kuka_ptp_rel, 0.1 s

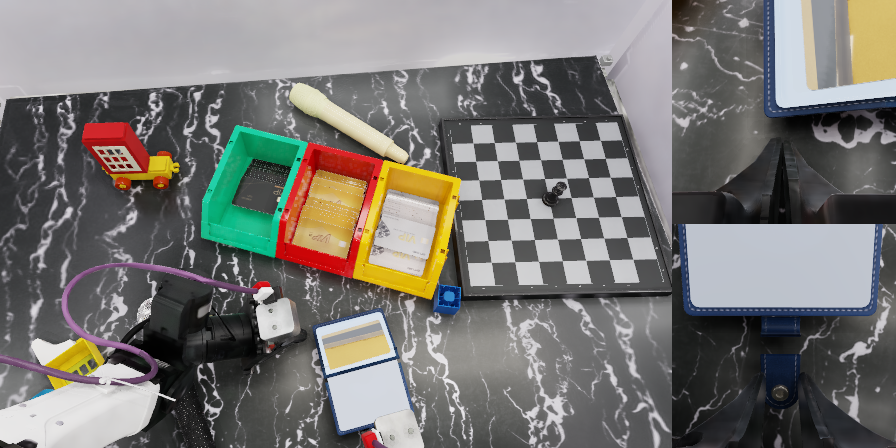R joints 87 82 38 -31 48 68, 120 -65 48, 75 13 -64, 19 -98 3, 19. L joints -26 103 37 27 48 30, 285 39 26, 14 -89 -43, -99 -16 2, 0. Camera 133 -8 753, 40 -2 -91, -7 -100 -1

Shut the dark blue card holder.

R: PTP_REL {A1 0.08, A2 -0.15, A3 -0.31, A4 0.27, A5 0.08, A6 0.04}
R: GRIP(7.0)
